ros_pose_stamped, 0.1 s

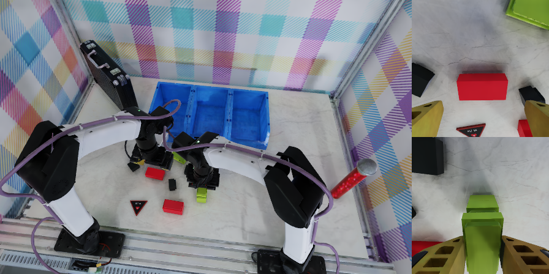R 202 -17 64, 1 1 -100, -2 -100 -1, 31. L 260 159 67, 0 -1 -100, -13 -99 1, 80. Camera -128 -44 833, 57 4 -82, 10 -99 2
right_pose: {position: {x: 0.2024, y: -0.0172, z: 0.0638}, orientation: {x: -1.000, y: 0.009, z: -0.007, w: 0.004}}
right_gripper: {position: 0.0306}
left_pose: {position: {x: 0.2602, y: 0.1586, z: 0.0674}, orientation: {x: 0.998, y: -0.063, z: -0.002, w: 0.005}}
left_gripper: {position: 0.0802}

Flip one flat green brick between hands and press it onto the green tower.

right_pose: {position: {x: 0.2024, y: -0.0171, z: 0.0638}, orientation: {x: -1.000, y: 0.009, z: -0.007, w: 0.004}}
right_gripper: {position: 0.0235}
left_pose: {position: {x: 0.2603, y: 0.1583, z: 0.0639}, orientation: {x: 0.998, y: -0.064, z: -0.003, w: 0.006}}
left_gripper: {position: 0.0792}
